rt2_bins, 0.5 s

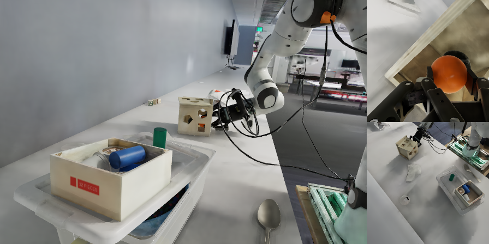R 508 -373 51, 89 26 -36, 44 -64 63, 45. Camera 354 611 341, 24 -93 -29, -96 -27 7

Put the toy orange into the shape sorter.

0 135 130 128 128 128 127 225
